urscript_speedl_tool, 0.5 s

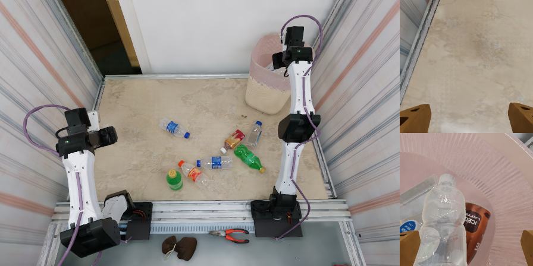R 390 675 753, 35 66 66, 91 -40 -9, 83. L -379 725 394, -17 83 53, 95 0 30, 63. Camera 962, -1 87 49, 100 1 0

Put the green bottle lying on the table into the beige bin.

speedl(in_tool([0.083, 0.048, -0.073, 0.21, 0.38, 0.24]), a=5) # right
rq_move(0) # right
speedl(in_tool([0.000, 0.000, 0.000, 0.00, 0.00, 0.00]), a=5) # left
rq_move(79) # left
